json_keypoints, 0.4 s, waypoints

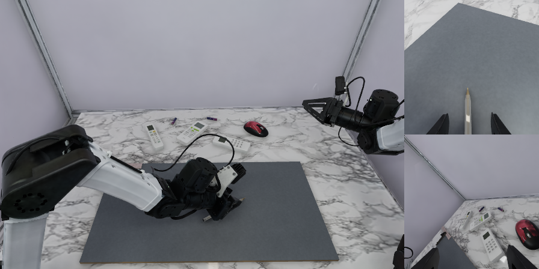R 452 -302 210, 61 80 0, 60 -46 -65, 67. L 240 -56 56, 37 -73 -57, -89 -46 1, 40. Camera -186 36 656, 76 -2 -65, -3 -100 -1
{"right": {"points": [379.4, -397.7, 210.1, 425.9, -282.3, 239.0, 478.4, -322.1, 181.9]}, "left": {"points": [195.0, 32.4, 124.6, 212.8, -69.3, 56.4, 266.5, -41.7, 56.1]}}

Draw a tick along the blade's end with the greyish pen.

{"right": {"points": [379.3, -397.6, 210.1, 425.8, -282.2, 239.1, 478.4, -322.2, 181.6]}, "left": {"points": [195.1, 35.9, 90.1, 214.1, -65.1, 21.2, 267.4, -36.8, 20.9]}}
